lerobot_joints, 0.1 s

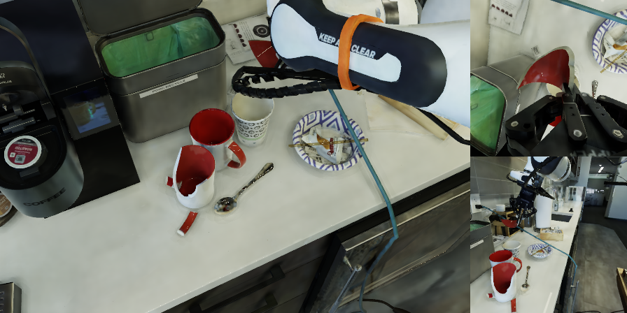R joints 4 7 -4 -111 12 136 -120, 664 27 222, 30 14 -94, -88 -35 -33, 7. Camera 144 327 869, 49 -19 -85, -37 -93 0
{"j1.pos": 3.9, "j2.pos": 6.6, "j3.pos": -3.8, "j4.pos": -111.2, "j5.pos": 12.1, "j6.pos": 135.8, "j7.pos": -119.8, "grip.pos": 8}

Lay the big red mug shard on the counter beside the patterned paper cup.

{"j1.pos": 0.6, "j2.pos": 13.0, "j3.pos": -4.0, "j4.pos": -105.3, "j5.pos": 18.1, "j6.pos": 135.9, "j7.pos": -128.8, "grip.pos": 0}
